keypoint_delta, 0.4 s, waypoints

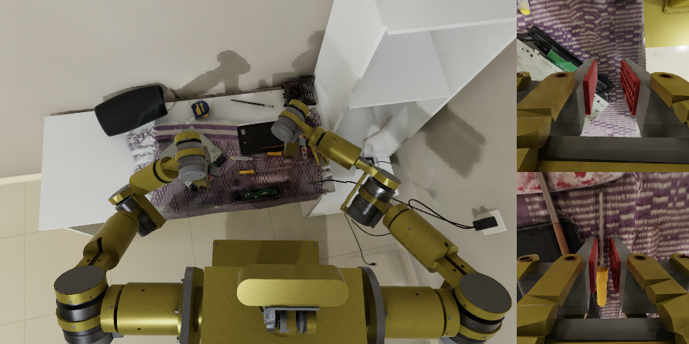R 119 1226 465, 0 100 0, -1 0 -100, 11. L -161 1131 330, 0 100 0, -6 0 -100, 22. Camera 1241, 1 95 30, 100 -1 0

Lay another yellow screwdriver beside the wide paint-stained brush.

R498488499500500506500500497 L500500500500500496500500505
